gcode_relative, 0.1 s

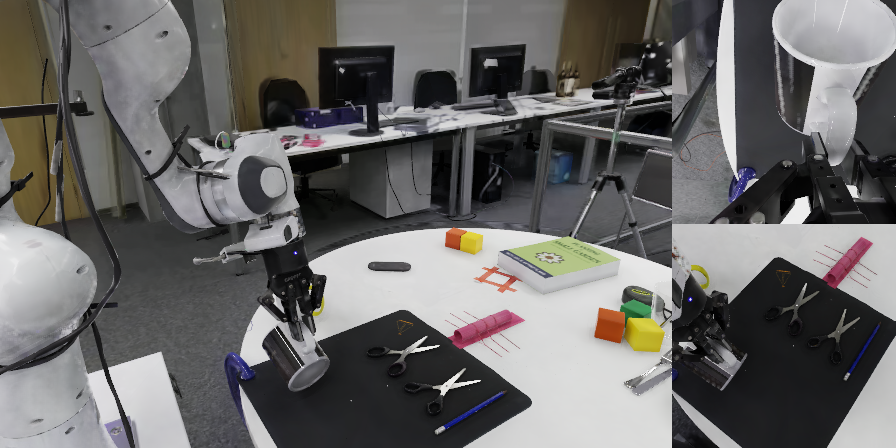R 378 47 140, 6 -31 -95, 99 16 1, 18. Camera 123 -586 615, 42 82 -37, 88 -47 -3

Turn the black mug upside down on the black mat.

G91 G1 X0.0 Y3.4 Z-2.2 A-3.6 B-0.5 C0.8 S0.2
